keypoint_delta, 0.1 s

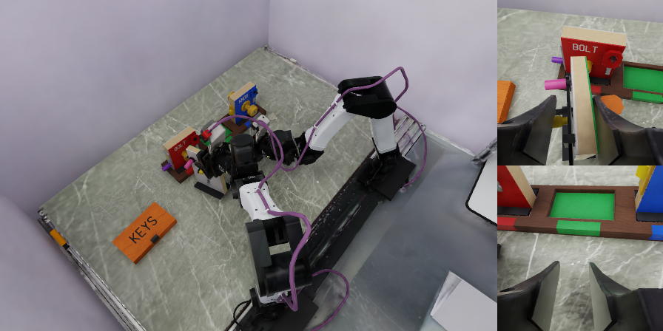R -16 879 642, -80 24 55, 58 9 81, 36. L -132 765 519, -78 27 57, 59 -2 81, 44. Camera 939, 0 84 54, 100 0 0

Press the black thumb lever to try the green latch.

R500500500503501504497500496 L517495488501507500497505492
